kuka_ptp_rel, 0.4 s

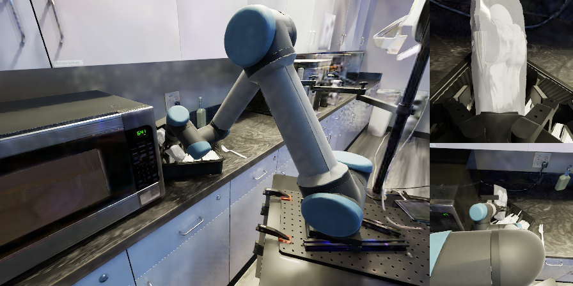R joints -200 -58 113 -185 -110 2, 650 -183 87, 45 -54 -71, -55 -80 25, 85. Camera 192 589 493, 28 -87 -41, -95 -30 -2

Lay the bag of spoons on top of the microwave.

PTP_REL {A1 0.20, A2 -0.08, A3 -0.17, A4 0.64, A5 -0.54, A6 0.62}
GRIP(44.6)
